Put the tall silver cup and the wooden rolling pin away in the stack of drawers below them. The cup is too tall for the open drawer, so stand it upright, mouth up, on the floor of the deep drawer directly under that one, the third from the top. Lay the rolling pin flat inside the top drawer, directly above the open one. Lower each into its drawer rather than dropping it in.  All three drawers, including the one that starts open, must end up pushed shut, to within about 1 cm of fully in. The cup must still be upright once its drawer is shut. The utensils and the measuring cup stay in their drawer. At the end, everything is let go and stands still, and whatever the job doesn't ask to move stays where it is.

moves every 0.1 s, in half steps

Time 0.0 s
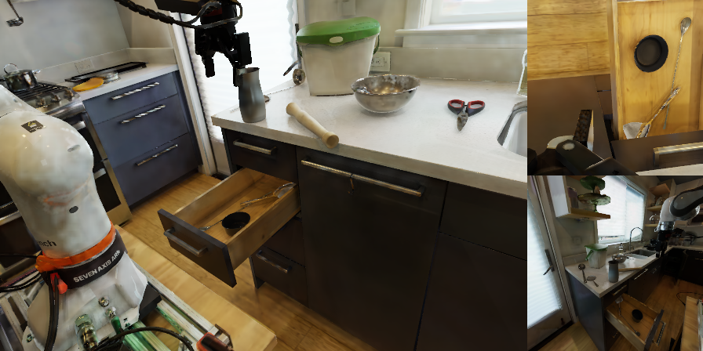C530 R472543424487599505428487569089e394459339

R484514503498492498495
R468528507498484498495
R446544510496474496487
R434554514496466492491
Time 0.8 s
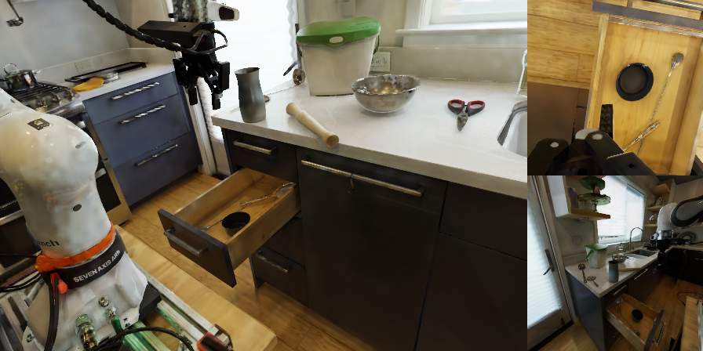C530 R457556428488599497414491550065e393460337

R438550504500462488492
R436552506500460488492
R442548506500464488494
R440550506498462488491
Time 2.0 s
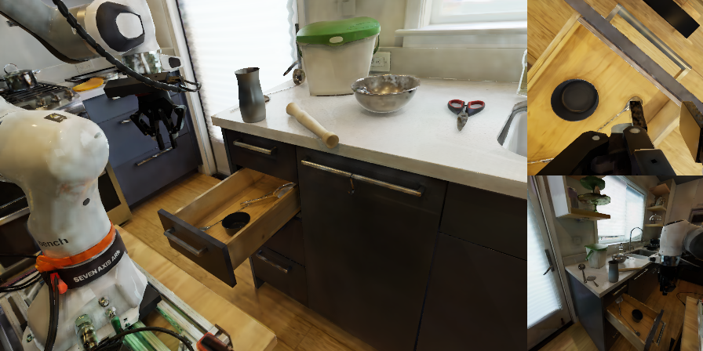C530 R427579432502599490400502499030e395460336

R443556516496462492491
R441558518496460492491
R445554518496462492493
R441558518496462492491
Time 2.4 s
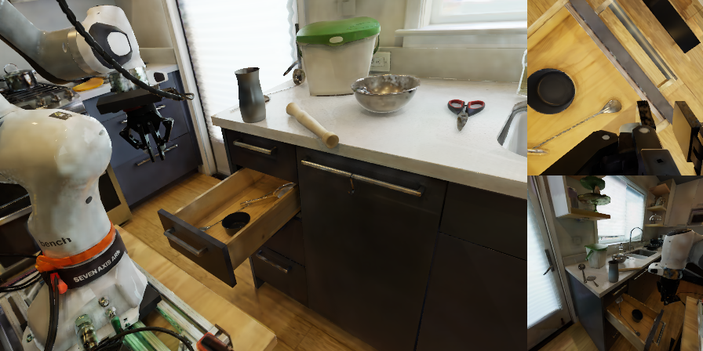C530 R418587433508599488402505481019e397458341

R437560520496460492491
R441558520498462494493
R443554518498466494492
R453548517498472494492
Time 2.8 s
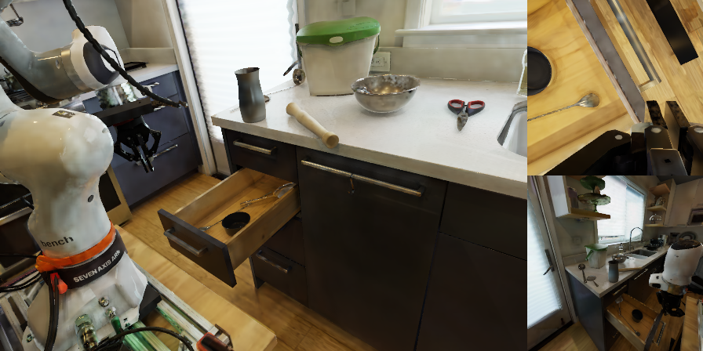C530 R410594435512599488406508466009e398457348

R460540515498476496495
R466532515500482496500
R471524517500486496500
R477516517500490496500
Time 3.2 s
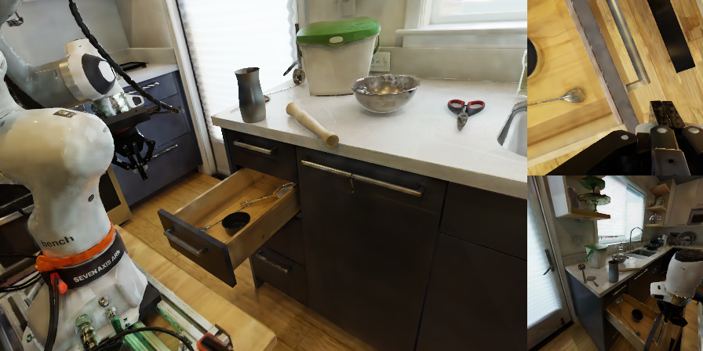C530 R405600435516598488411509455003e399456355

R479512519502492498490
R479510519502492498497
R479510519502492498497
R479510517502492498500
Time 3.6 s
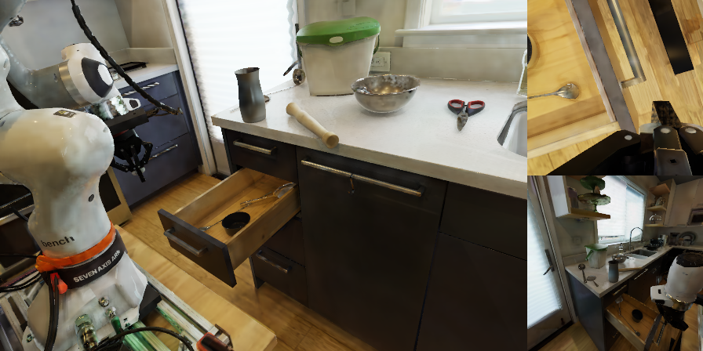C530 R403602436517598488413509451000e399456358

R481510517502494498500
R486506516
R489504516
R491500516
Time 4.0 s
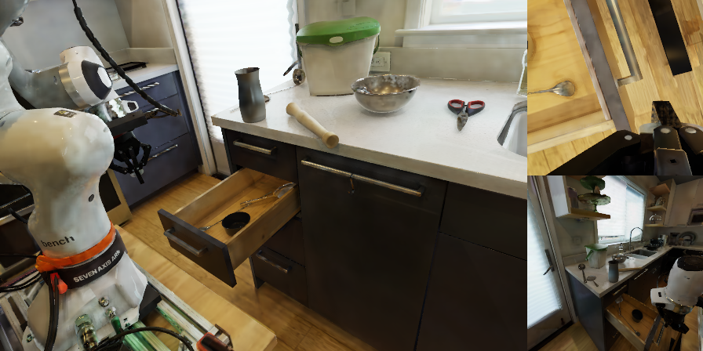C530 R401603436517598488414509450000e399456360

R493498516
R493498516
R494498514
R494498512
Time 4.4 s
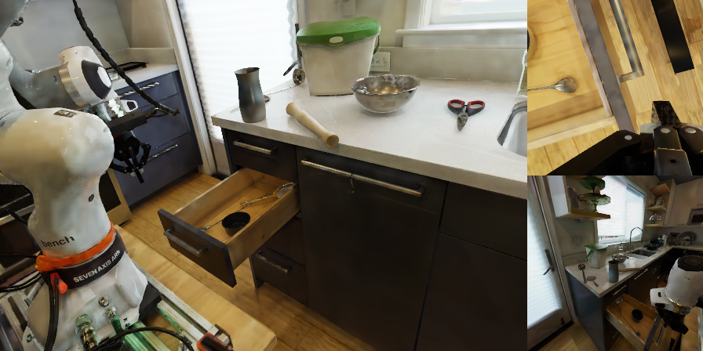C530 R401603437517598489414509449000e399456360

R496500508
R498500504
hold
hold
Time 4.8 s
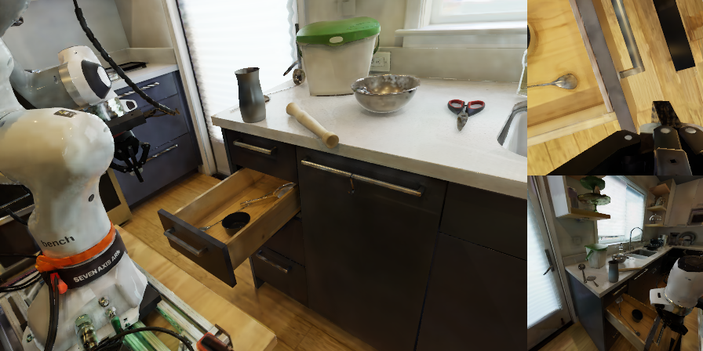C530 R400603438518598489414510450000e399456361

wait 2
R498524502498494498500
R494550504498488498500
R490578504496482498500
R488598504494480500500
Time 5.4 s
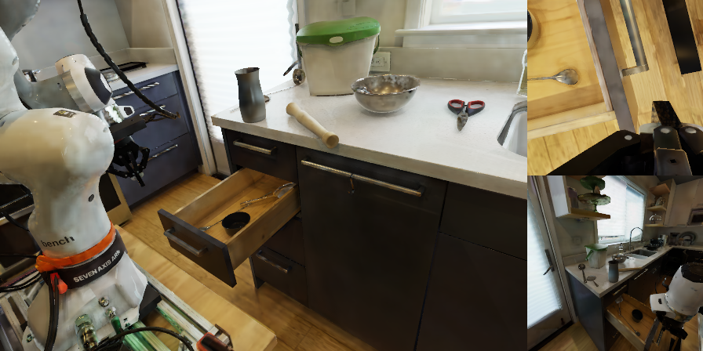C530 R399609439521597491419513443000e401457368

R488604504492482500500
R488608508492482502500
R486608512492482502500
R488606514492482502500
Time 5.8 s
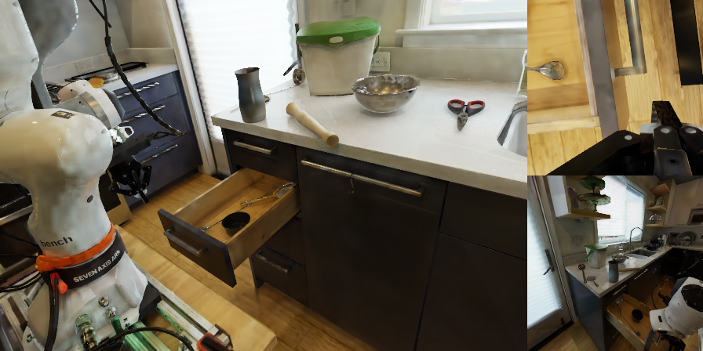C530 R397623439524597492426513434000e406462387

R490608514492482502500
R490610514492482500500
R488608514492480500500
R503594528494482498500
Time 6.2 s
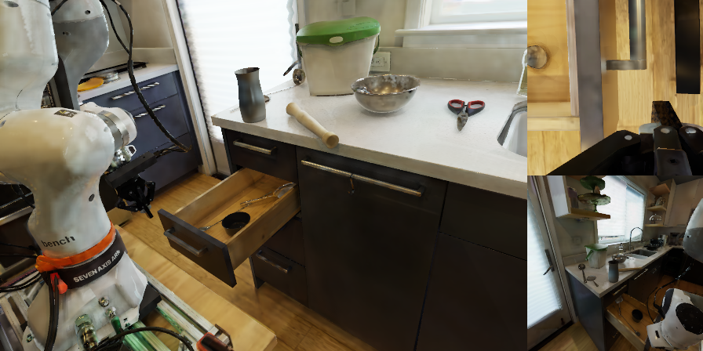C530 R396637440525596491434511426000e410471404

R519578543498486496500
R534550553502490496500
R540528553504494496500
R548512560512496494500
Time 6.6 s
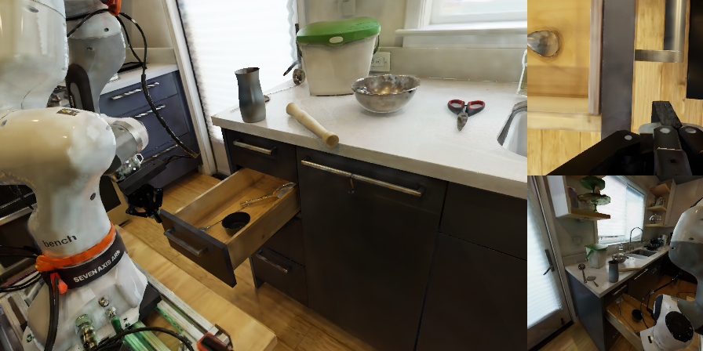C530 R398645445527596493438511423000e411478413

R554504564518496493500
R566500574524496491500
R577498586530496487500
R585496595532494485500
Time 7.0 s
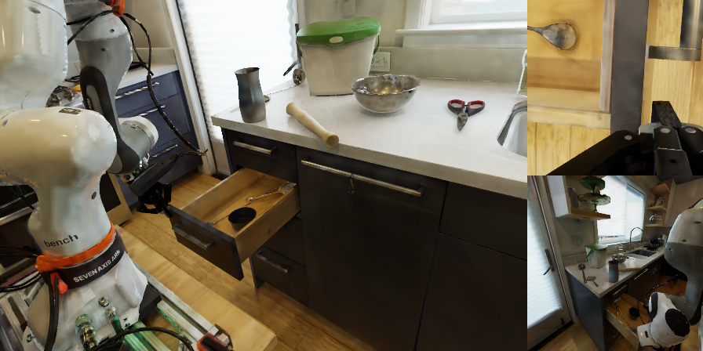C530 R406646454530595505441523423000e411480415

R587496599535496483500
R587496599533496483500
R587496599532496485500
R571496580526498487500
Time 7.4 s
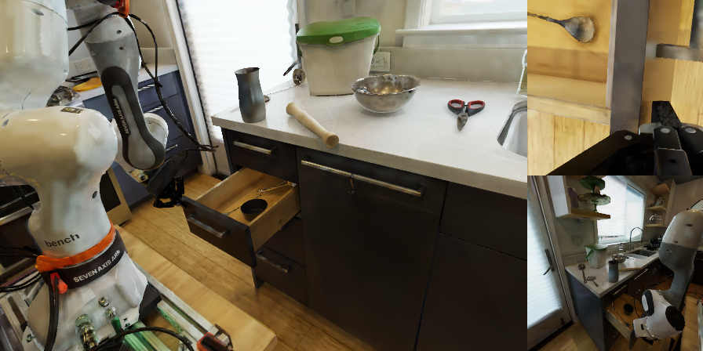C530 R415647465534592521444537426000e411482417

R573496582526498485500
R577496584526500485500
R583496593529498483500
R575494582524500485500
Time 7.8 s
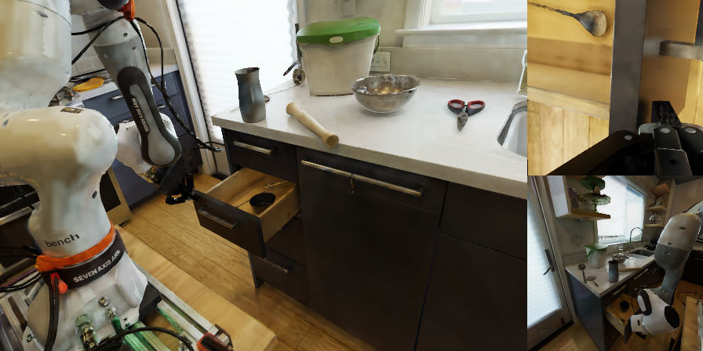C530 R422647474538587532447548430000e412485419

R579494587524500485500
R583494589524502487500
R589494595526500485500
R579492581522502487500
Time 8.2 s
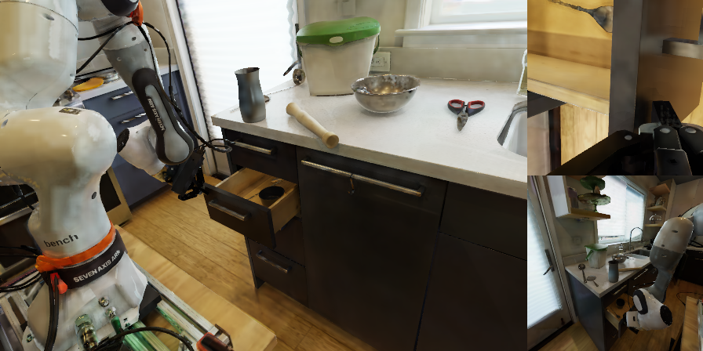C530 R429647483541582540450557435000e414488421

R581492585522502487500
R583492585522502487500
R587492591524500487500
R578492578522500487500
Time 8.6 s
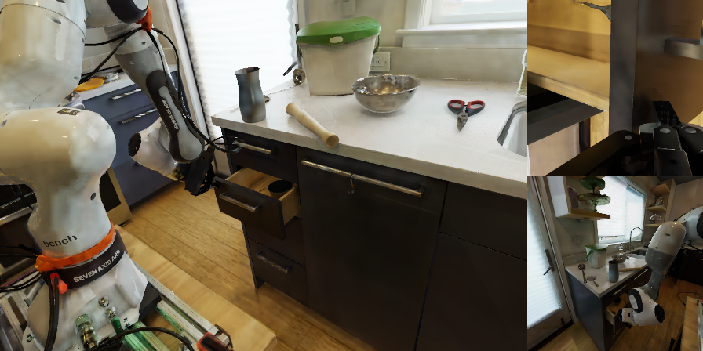C530 R438647492544576548452565440000e417491423

R579492583520502489500
R581492585518502489500
R585492589516502491500
R585492589514502490500
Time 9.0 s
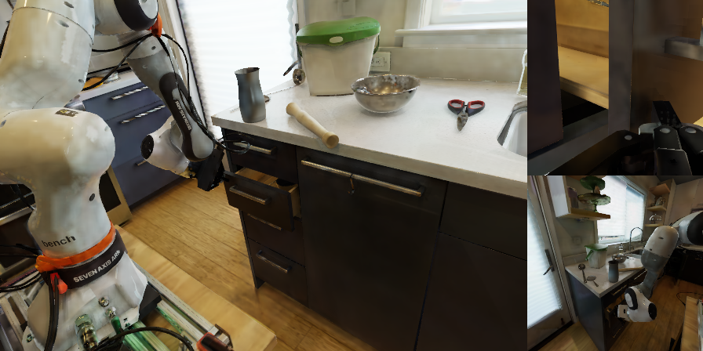C530 R447647503546571554455571446000e421496426

R581492585510502492500
R570490572506502494500
R560488560504500494500
R552488552
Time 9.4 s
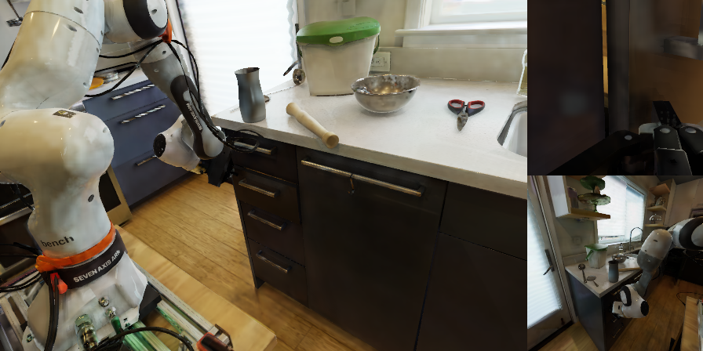C530 R454647511548568556455573449000e424500427

R549486546
R539486535
R533486527
R510492502
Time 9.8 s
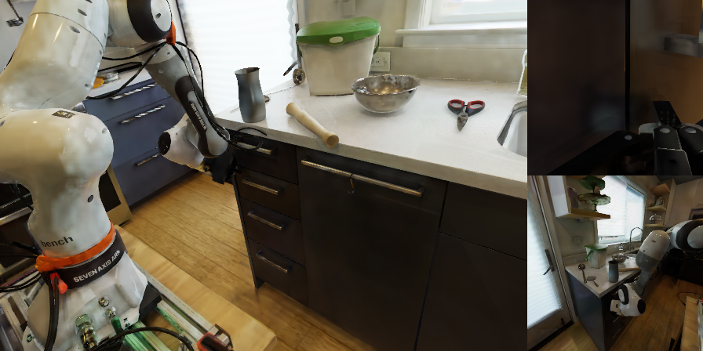C530 R456647514548568556455574450000e425502428

R493498480
R473506457
R460514437
R452514424
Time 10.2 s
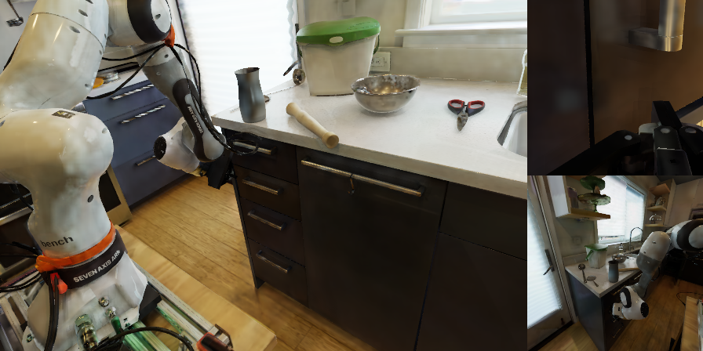C530 R451651509546569556455573448000e424502428

R466504439500502494500
R484516445500504492514
R504528448500506490511
R514548444500508490508
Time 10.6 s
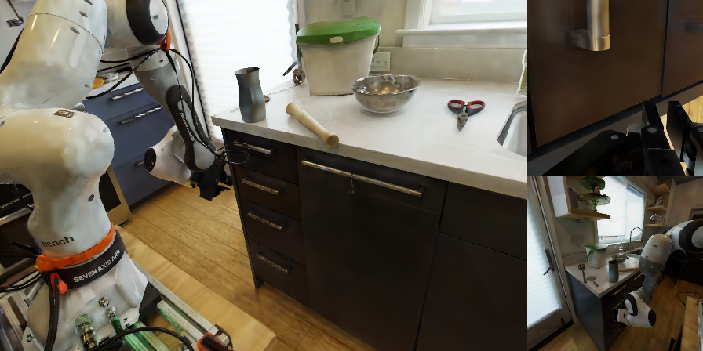C530 R446656501548569555455573448012e423503429

R515540456500508492500
R527550467498508492513
R539556479498508490513
R552566486498508490510
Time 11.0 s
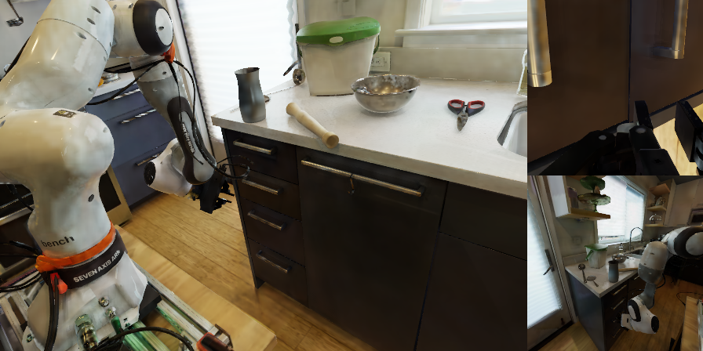C530 R448665495550569552455573448024e423509432

R552558492498508490500
R556560494498508490510
R554554496498508492510
R552550496498508492508
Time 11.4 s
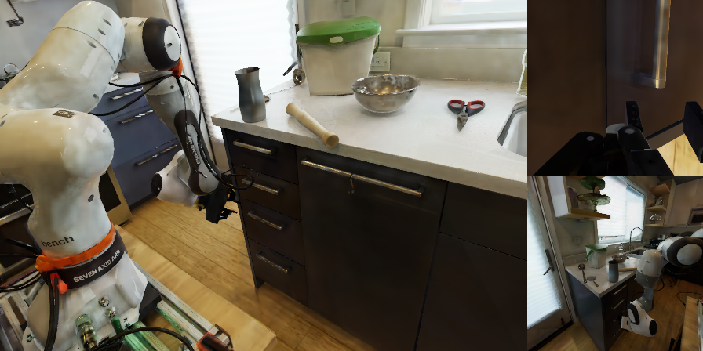C530 R452673493553568550456573448035e424516434

R548542498498508492500
R546534497498506492500
R540524499498506492500
R538518499498506492505
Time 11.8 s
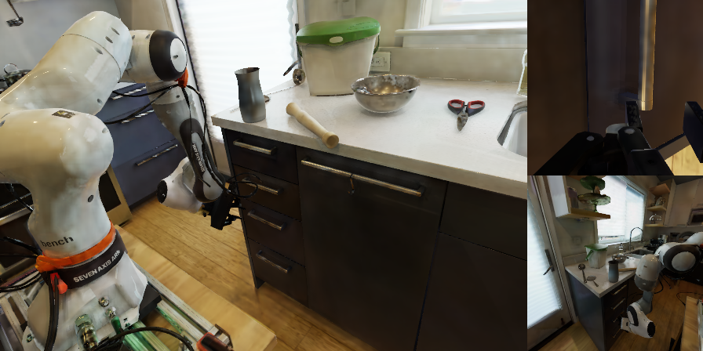C530 R455680492554568549455573448035e426523435

R536514499498506492505
R536512499498506492500
R536512497498506492500
R536512497498506492500
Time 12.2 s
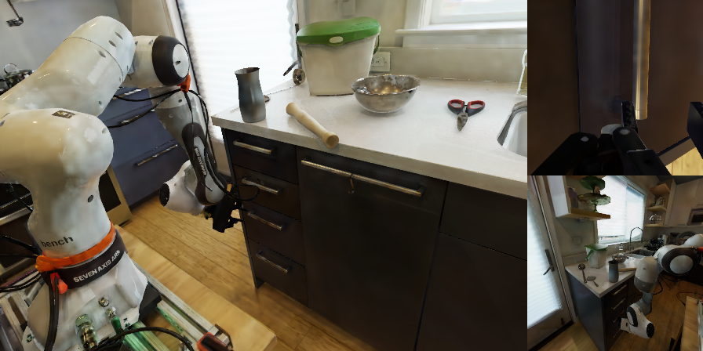C530 R456683492555568548455573449040e426526435

R534508497498506492500
R532504497498504492500
R530498497498504492500
R528494499498504492500
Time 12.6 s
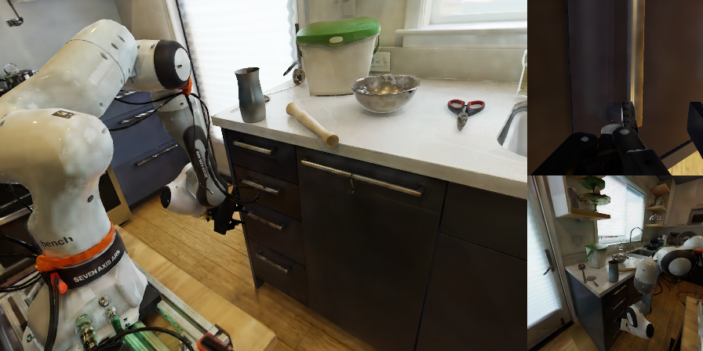C530 R457685492556568548455573449040e427528435

R528492499498504492500
R526492499498504494500
R522494497496504494500
R516496497
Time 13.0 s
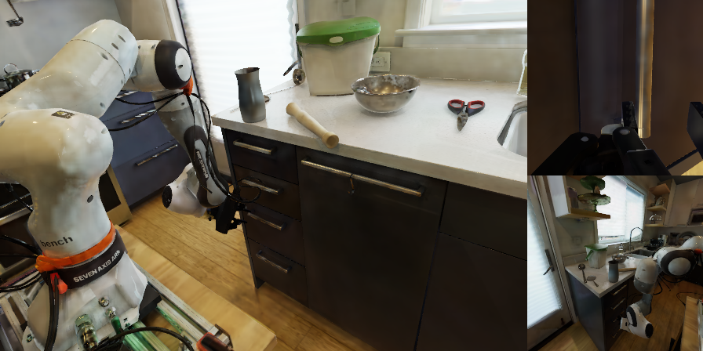C530 R460684492558567547456574449040e427528435

R508496498
hold
hold
hold
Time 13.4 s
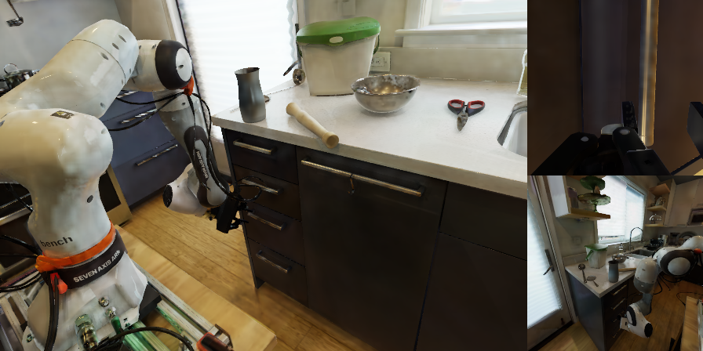C530 R461684492559567546456574449040e428528435

R496498500
R496498502
R496498502
R496498502
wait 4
R510510508
R519522517
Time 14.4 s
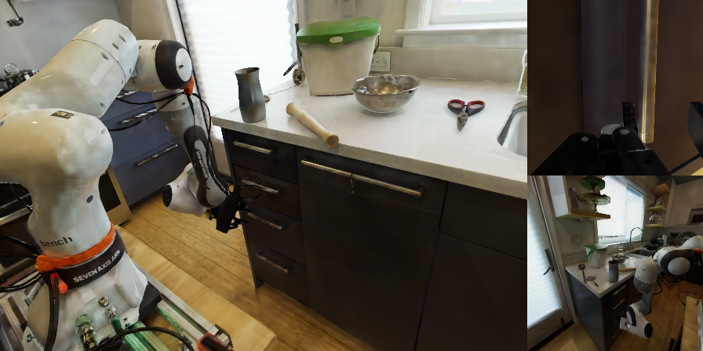C530 R461684493559566546457574449040e428528435

R527532521
R533544521
R533550519
R531552517
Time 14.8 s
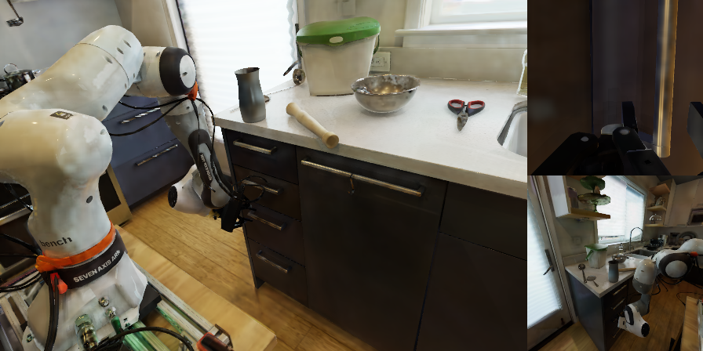C530 R465686496560565547458575450040e429532435

R525550517
R522546515498498506500
R514538510498498506500
R508530506498496506500
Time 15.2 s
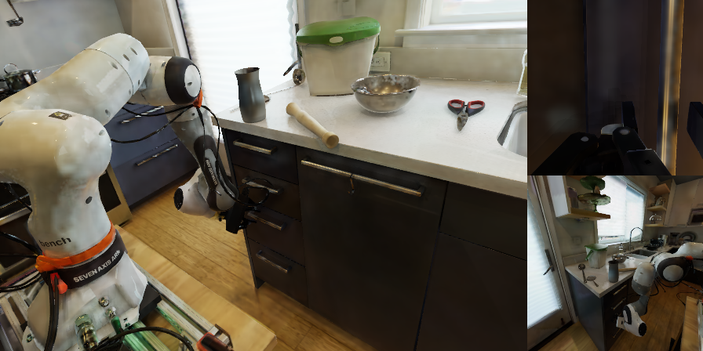C530 R468690498561565546457576450040e431536435

R502524502498496506461
R500520500498496506461
R500518500498496504464
R500518498498496504474
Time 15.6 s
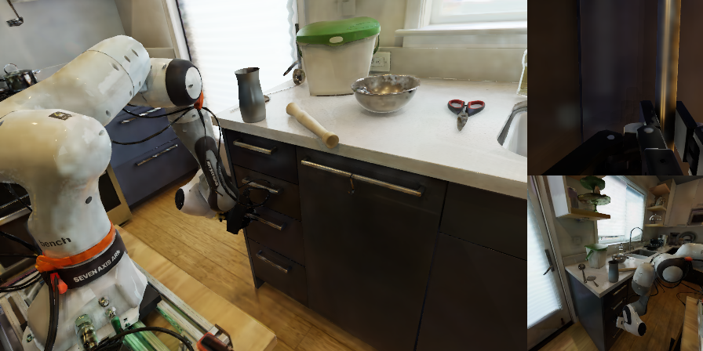C530 R468691498560565546457575450016e431538435

R502514500498496504484
R502512500498496504486
R502512500498496504486
R502512500498496502486
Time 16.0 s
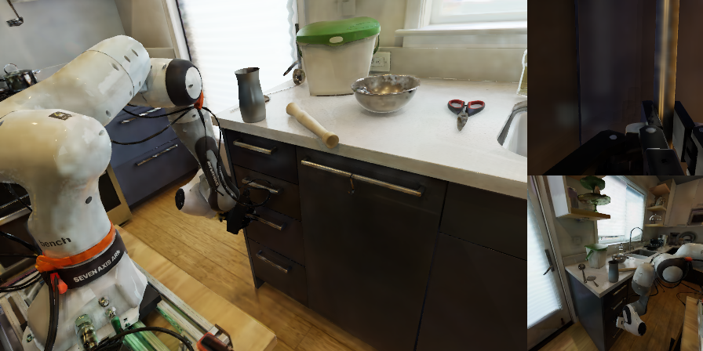C530 R468691498560566546457575450014e431537435

R502512500
R502512500
R502512500
R502512500
R487510484498498504490
R471508467496498506490
R452508442490498510490
R433508420484498515490
R417508401479498521490
R404508387473498525490
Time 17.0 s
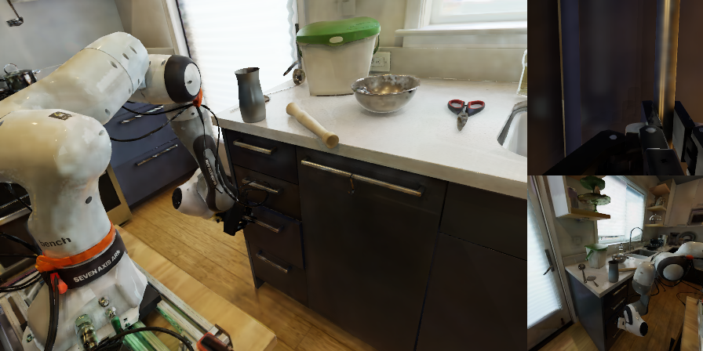C530 R464691494557569544455571447014e431535435

R398510379469498529490
R396510377467500529490
R415508397473500523490
R415508397473502523490
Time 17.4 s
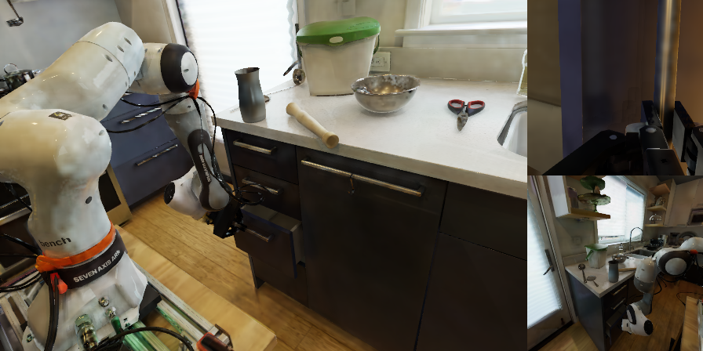C530 R455692484550578537449562440014e431530435

R413508397473502523490
R407510389471502525490
R421508405475502521490
R417508401477502519490
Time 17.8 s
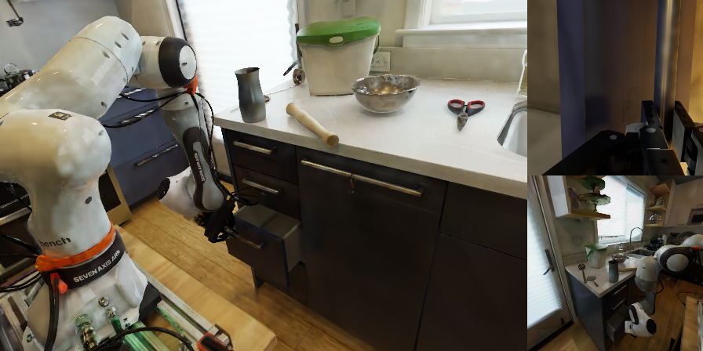C530 R447692474544585529445551434014e431526434

R415508397479502517490
R409508389481502517490
R421508405484502515490
R421508403486502514490
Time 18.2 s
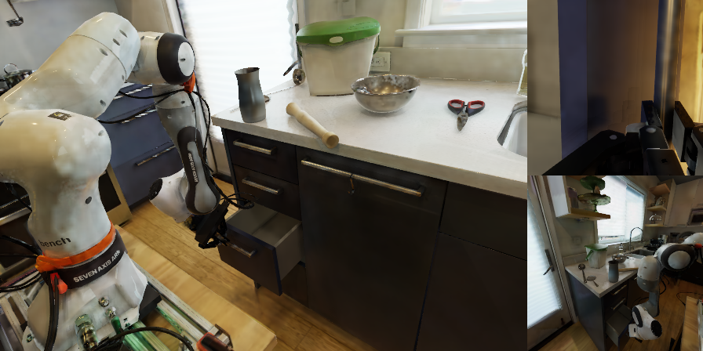C530 R439692466540588525443545431014e430524434

R425508408490502510490
R429508412492502508490
R433508418494504506490
R446508432496502506490
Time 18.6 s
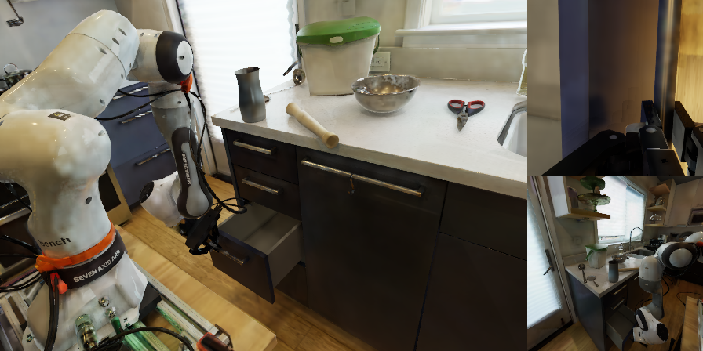C530 R433692458538590522442541430014e430522434

R452508438
R458508445
R462508449
R464508451
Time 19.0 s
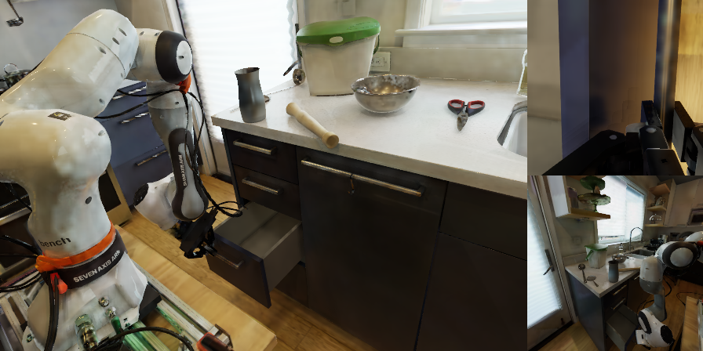C530 R430692455537590521441541430014e429522434

R471508461
R479508469
R487508478
R489508482
R489508482
R489508482
R489508480
R489508482
R489508482
R489508482
R489508482
R489508482
R489508480
R489508482
R489508482
R489508482
R489508482
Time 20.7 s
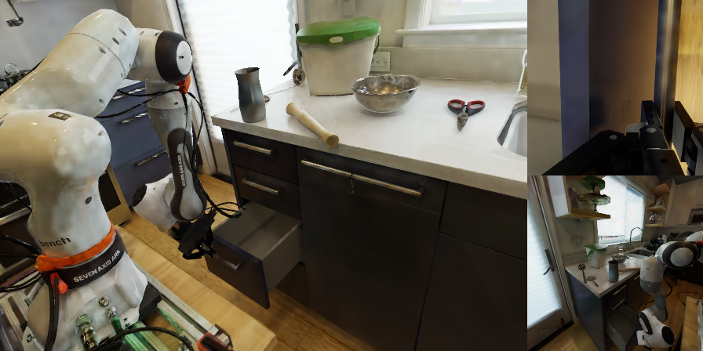C530 R429692454537590521441540430014e429522434

R489508482500502502514
R489508482500502502512
R489508482500502502512
R491506484500502502505
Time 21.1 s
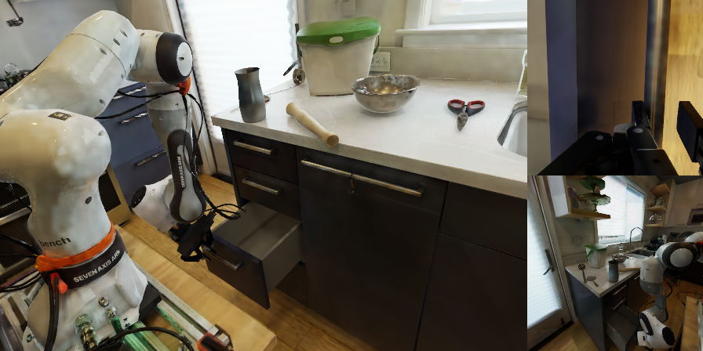C530 R428693453536591521441540430026e429523434

R494500490
R494500490
R494500490
R494500490
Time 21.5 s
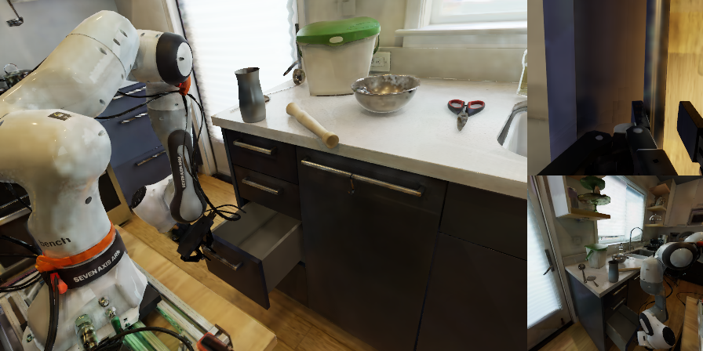C530 R428693453536591521441540430027e429523434

R496500490
R496500492
R498500494
R494476494
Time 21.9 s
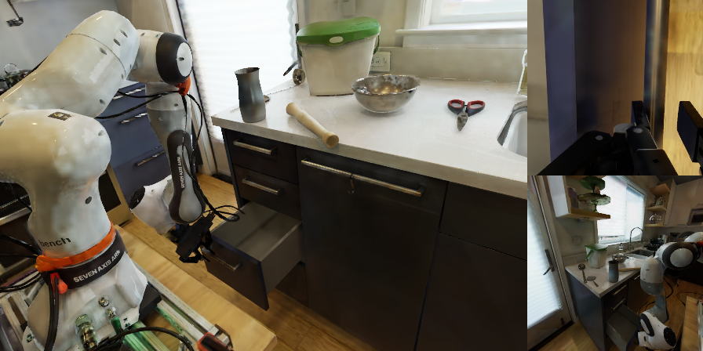C530 R427693452536591521440540430027e429522434

R488452496496500500500
R488410500490500500500
R490370506484500497500
R499334516476498495500
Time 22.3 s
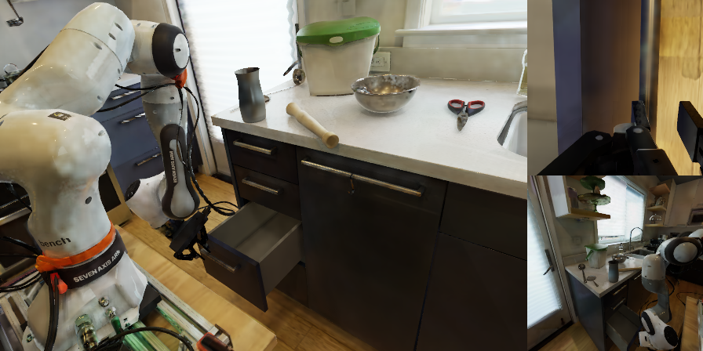C530 R424686449535592515439535429027e428516432

R507358522484496493500
R513346530482494491500
R517340529482494491500
R519326529478494493500
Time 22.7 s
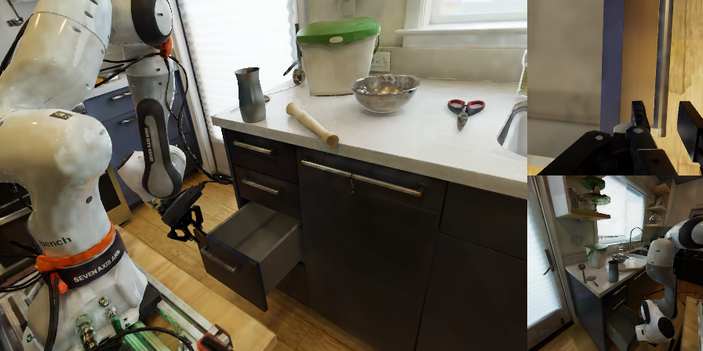C530 R425668450538592504440528425027e425499426

R515358528488494496500
R517350531492494498500
R517344527492496500500
R519328529494496502500
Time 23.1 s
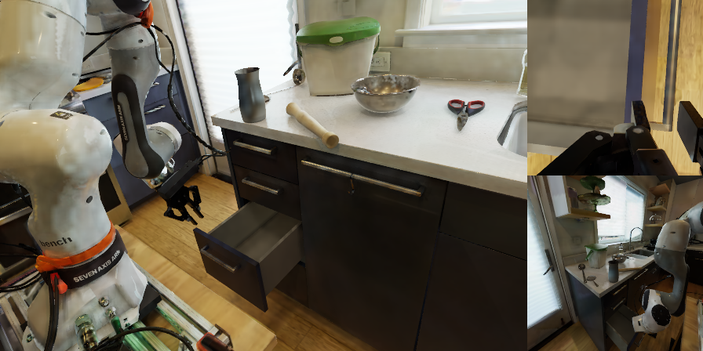C530 R426651453539592497442522422027e422484417

R517360529
R525352527
R529344521504498502504
R531328525504500504500
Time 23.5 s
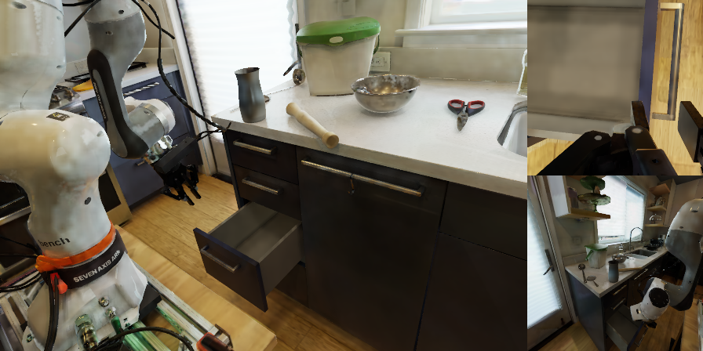C530 R428633455537593496441520421029e419472404

R529358523504498502505
R531350523506498500500
R529344521506498502500
R529328525506498504500
